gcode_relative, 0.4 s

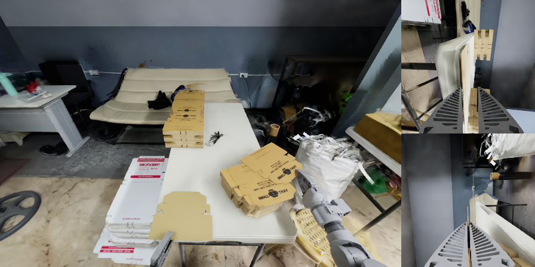R 558 -435 125, 100 0 0, 0 0 -100, 1. L 319 143 24, 92 -36 -12, 12 -1 99, 33. Base. Camera 52 25 716, 81 0 -59, 0 -100 0

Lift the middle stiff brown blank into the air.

T1 G91 G1 X0.0 Y0.0 Z0.0 A0.0 B0.0 C0.0 S0.0
T2 G91 G1 X-0.5 Y0.5 Z-4.8 A-0.3 B-0.2 C0.1 S71.4
